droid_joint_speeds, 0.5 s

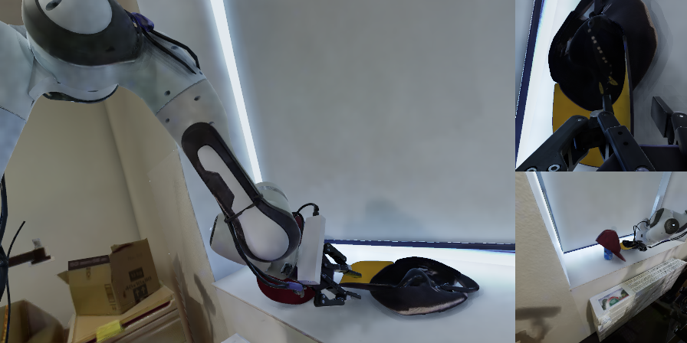R joints -26 29 8 -125 -141 150 38, 591 -227 61, 60 -50 -62, -72 1 -70, 41. Camera 40 -469 362, 79 61 1, 59 -76 -26

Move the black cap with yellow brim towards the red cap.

[0.06, -0.32, 0.00, -0.29, 0.12, 0.01, -0.06, 0.48]
